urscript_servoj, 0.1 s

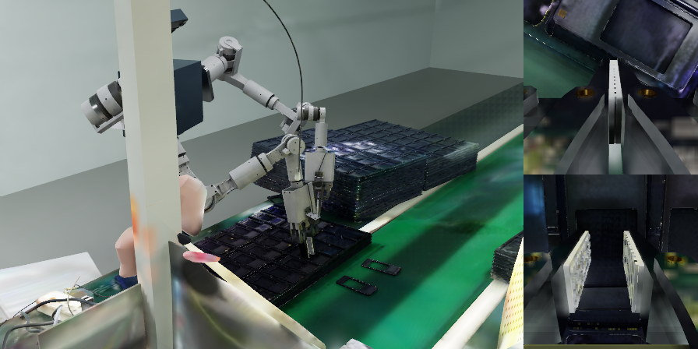R joints -51 86 82 -90 20 111 49, 533 -235 46, 21 -7 -98, -32 -95 0, 22. L joints 21 92 -42 -70 -61 82 9, 490 34 53, 7 -31 -95, -98 -19 -1, 0. Camera 936 -1739 849, -32 88 -34, 94 34 0
servoj([-0.8856, 1.5010, 1.4252, -1.5769, 0.3453, 1.9402, 0.8609]) # right
rq_move(184) # right
servoj([0.3726, 1.6087, -0.7314, -1.2200, -1.0599, 1.4309, 0.1652]) # left
rq_move(255) # left

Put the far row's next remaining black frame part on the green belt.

servoj([-0.8783, 1.4983, 1.4281, -1.5818, 0.3498, 1.9536, 0.8633]) # right
rq_move(153) # right
